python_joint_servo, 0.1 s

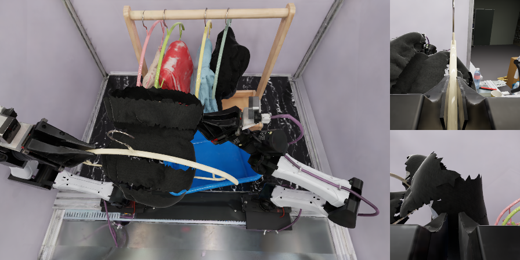R joints 61 54 50 43 -13 19, 106 -5 515, 16 77 62, 99 -12 -11, 10. L joints -98 25 84 -32 0 0, -12 217 561, -11 -89 45, -99 12 0, 11. Camera -194 -18 972, 50 3 -87, 3 -100 -1
right.servo_j([1.058, 0.936, 0.871, 0.752, -0.229, 0.330])
right.gripper.move(0.010)
left.servo_j([-1.708, 0.435, 1.459, -0.564, -0.006, -0.002])
left.gripper.move(0.011)

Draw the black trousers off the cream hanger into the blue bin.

right.servo_j([1.028, 0.898, 0.881, 0.711, -0.148, 0.378])
right.gripper.move(0.000)
left.servo_j([-1.736, 0.436, 1.450, -0.588, 0.010, -0.016])
left.gripper.move(0.000)
